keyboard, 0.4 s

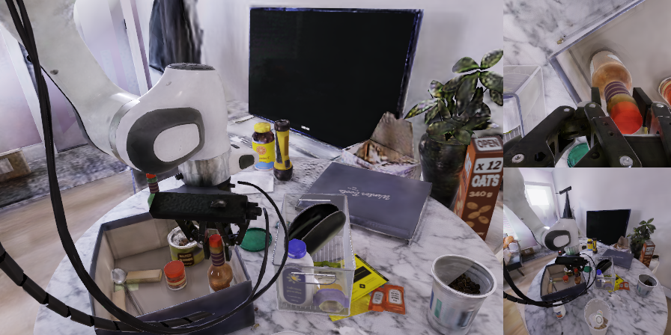R -90 442 499, 0 100 0, -98 0 19, 37. Camera 589, -3 47 88, 100 6 0

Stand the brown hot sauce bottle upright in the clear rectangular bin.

> x37
